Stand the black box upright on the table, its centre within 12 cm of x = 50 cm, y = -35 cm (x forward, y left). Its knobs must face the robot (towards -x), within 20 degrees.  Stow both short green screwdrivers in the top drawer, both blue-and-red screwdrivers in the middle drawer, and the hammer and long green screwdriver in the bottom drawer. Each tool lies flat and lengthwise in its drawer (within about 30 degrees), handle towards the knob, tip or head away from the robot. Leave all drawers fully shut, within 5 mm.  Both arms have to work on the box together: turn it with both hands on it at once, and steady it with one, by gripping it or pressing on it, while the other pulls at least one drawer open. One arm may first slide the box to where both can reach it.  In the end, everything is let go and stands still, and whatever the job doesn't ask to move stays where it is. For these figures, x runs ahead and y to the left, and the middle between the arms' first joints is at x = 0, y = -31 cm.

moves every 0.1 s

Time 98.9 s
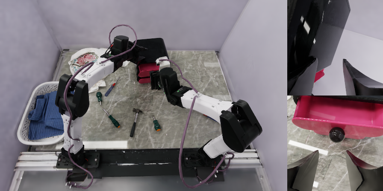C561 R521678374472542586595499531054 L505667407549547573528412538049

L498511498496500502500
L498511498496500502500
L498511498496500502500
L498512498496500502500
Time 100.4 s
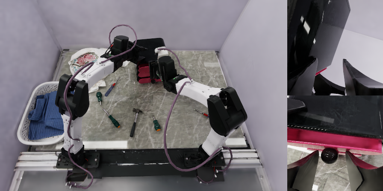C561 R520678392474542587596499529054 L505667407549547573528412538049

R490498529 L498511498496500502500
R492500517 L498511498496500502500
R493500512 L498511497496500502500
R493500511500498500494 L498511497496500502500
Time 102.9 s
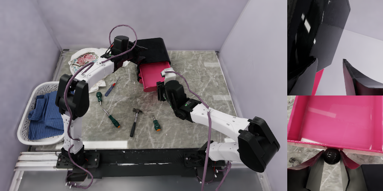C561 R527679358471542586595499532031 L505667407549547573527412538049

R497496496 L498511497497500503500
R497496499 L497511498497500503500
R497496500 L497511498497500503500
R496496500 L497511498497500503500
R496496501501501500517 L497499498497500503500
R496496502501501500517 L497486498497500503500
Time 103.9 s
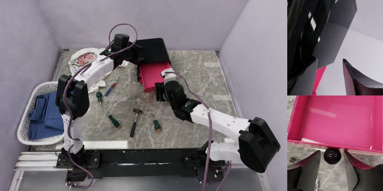C561 R526679358472542586595499532047 L504667404547556569532417546049

R500494484 L466460476503504506500
R502494478 L459462476504505508500
R504492479 L455469476505507508500
R505492483498503498500 L455473479506507508500
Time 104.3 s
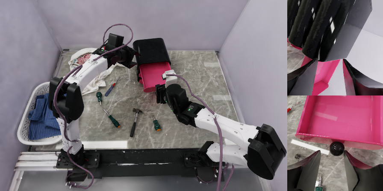C561 R526674353469538587594500533047 L493670397541566562543425551049

R505490486497503498500 L458476478508509507500
R503493491497503498500 L472469485510508504500
R500498483494503498514 L474467486511508503500
R497502475492502497514 L473467488512508503500
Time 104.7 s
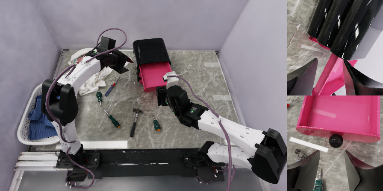C561 R527674349471542586594498533055 L483676391537574556553433552049

R495507465489502497510 L467473484511509505500
R498505473491503497500 L473468490511507503500
R500512474491504497500 L473469492512507503500
R501520474490505496500 L474472492512508504500
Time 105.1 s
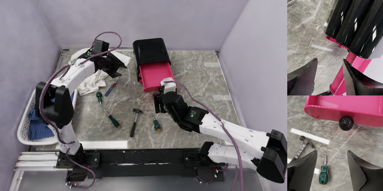C561 R525677340470550581594499535061 L474681385534579552561440551049

R500528469489504496500 L469479488511509505500
R501524474491504496500 L476474492511507503500
R504531475490505495500 L474475494511507504500
R506537474489505494500 L474477493511508505500
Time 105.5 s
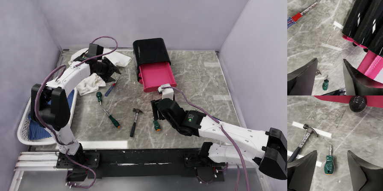C561 R524682332470556577594501535061 L465686380530583547569447549049

R505544469488504493500 L469483491511508506500
R505539475490504493500 L475479495511507504500
R506539480490504493500 L473481496511507505500
R506537484491505493500 L473483497512507506500
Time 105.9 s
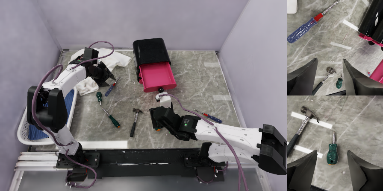C561 R523691325472564571594502535061 L457691374526587543576454546049

R506542483490504493500 L468489494511508508500
R505534485492503494500 L474483499512506505500
R504522490495503496500 L474484502512506506500
R500509495498502498500 L474486503512506507500
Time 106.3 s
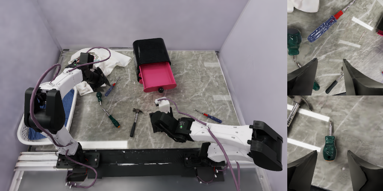C561 R525699322477570568594499533061 L450697368523590538582461543049

R499506497 L472490501512506508500
R500506497 L473488504512505507500
R500506498 L477486508513504506500
R500505498 L482483514515504505500
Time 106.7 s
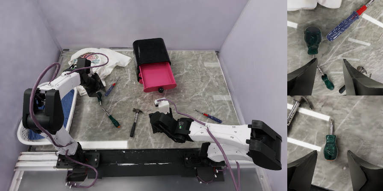C561 R525700321477571567594499533061 L443703363518593533587469540049

R501503499 L486482516515504505500
R501500501 L487480518516503504500
R501498502 L488478521516502503500
R502498502 L489478521516501502500
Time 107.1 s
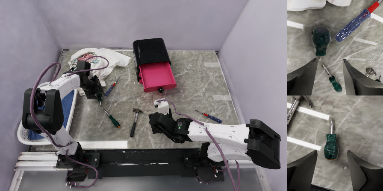C561 R524701321478571566595499532061 L441707361515594532589474536049

R501498502 L490477521515501502500
R501499501 L490478521515500502500
L490478521515500501500
L491478521515500501500
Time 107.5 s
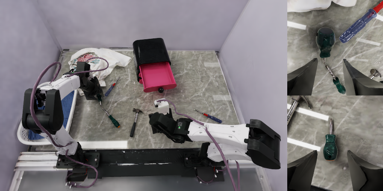C561 R525701321479571567595498532061 L439708360513594532591476535049

L493476522515500500500
L495473524515499500500
L496472524515499499500
L496472524515499499500
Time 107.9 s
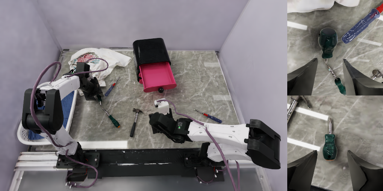C561 R525701321479571567595498532061 L438709360513594532591476534049

L496472524515499499500
L497473522514499499500
R499498500 L498478518511499499500
R499498500 L500486512507500499500
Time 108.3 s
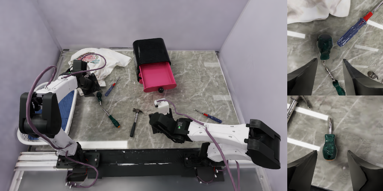C561 R525701321479571567595498532061 L437703364512590542590472532049

L501494507
L501498504
L501499503
L501499502
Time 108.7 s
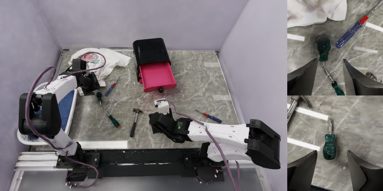C561 R525701321479571567595498532061 L437702366512589544590472532049

hold
L500502499
L500503498
L500503498
L500503498
L501503498
L501503498
L501503498
L501503498
L501503498
L501503498
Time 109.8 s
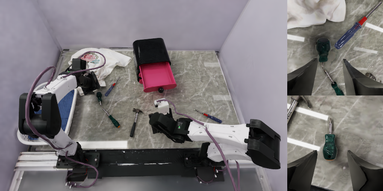C561 R525701321479571567595498532061 L437701366512589545590471532049

L500503498
L500502499
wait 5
L498504498499504500500
L495508498499507500500
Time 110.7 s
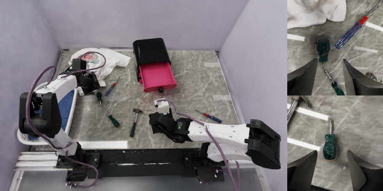C561 R525701321479571567595498532061 L437702366513589544591471531049

L495508498499507500500
L497507499500505500500
R497511499 L500511499500503500500
R496519498 L502516500
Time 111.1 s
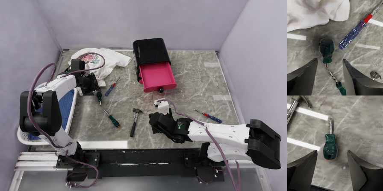C561 R524701321478571567595498532061 L436704366515589542592472527049

R495525497 L501520500
R497530497499502500500 L501522499
R500525498 L501515499
R501521500 L501512501
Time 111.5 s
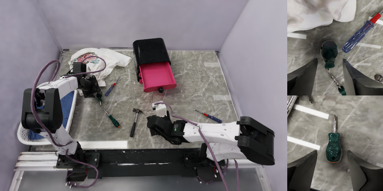C561 R523706320478572566594498533061 L436710365515590541592472528049

R501518501 L501511502
R503519501 L501513501
R505521500 L501515500
R505517500 L501511499
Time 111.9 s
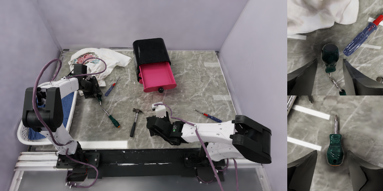C561 R522709320478572566595499532061 L436712366515590541592472527049

R505517500 L501510500
R504517500 L501510500
R505517500 L501510499
R506515500 L501509498
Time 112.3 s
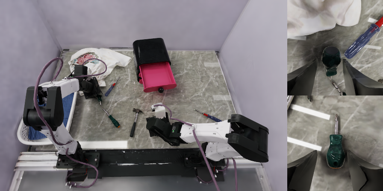C561 R522711320478571566595500532061 L436714366515590542592472527049

R506511500 L501506498
R506510500 L501504499
R507510500 L501504499
R507510499 L501504499
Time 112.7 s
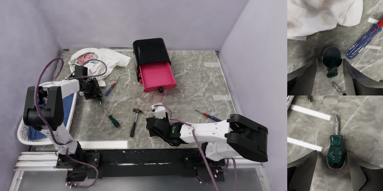C561 R522712320478571567595500532061 L436715366515590542592472527049

R507509499 L500502499
R504506500
R501502501
hold
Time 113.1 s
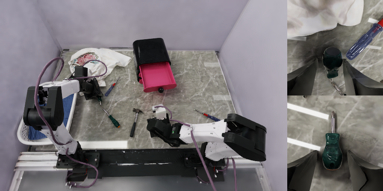C561 R523714320479571567595499531061 L436716366515589542592472527049

hold
hold
hold
R501500500500500500460 L500500500500500500460
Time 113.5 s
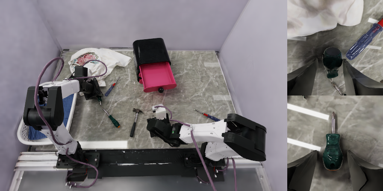C561 R523714320479571567595499531056 L436716366515589542592472526044

R501500500500500500460 L500500500500500500460
R501500499500500500460 L500500499500500500461
R501500499500499500466 L500500500500500500465
R501500499500499499466 L500500500500500500465
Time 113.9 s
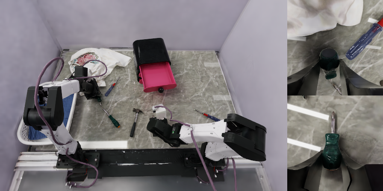C561 R523714320479571567595499531035 L436716366516589542592471526036

R501500499500500499466 L500500500500500500465
hold
hold
hold
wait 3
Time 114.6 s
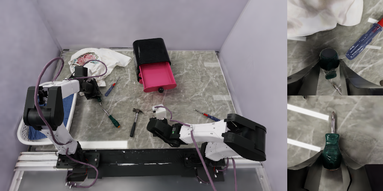C561 R523714320479571567595499531035 L436716366516589542592471526036

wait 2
R500497500 L500496500
R500493500 L500493500
R500485500 L501483500
R499476500 L503474500
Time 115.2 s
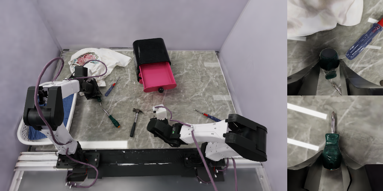C561 R525713319482572567595496531035 L436716365516590542592472527036

R496459502 L503455501
R492444503501499504490 L502436504
R492454503501499504490 L506444504504492501490
R496472501 L512464497504484501490
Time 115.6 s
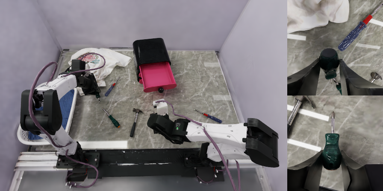C561 R523700320479570568595499531035 L436704367515589543592471528036

R501492500 L517486487500477500490
L519498483498473500490
R497497501 L516497487499470500490
R494496502 L513491491502467501490
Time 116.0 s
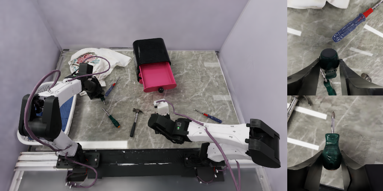C561 R525700319481572567595496531035 L443705360507591541585473545036

R493496502 L513487494504466501490
R493496502 L512487493504466501490
R493496502 L511490491503466502490
R493496501 L510491489502465502490
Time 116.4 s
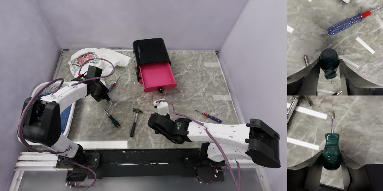C561 R524699319481572567595497531035 L449703358496590543571472565036

R494496501 L509492488502465502490
R495498501 L508492488503465502490
R497499501 L507490489503465503490
L507489490503465503490
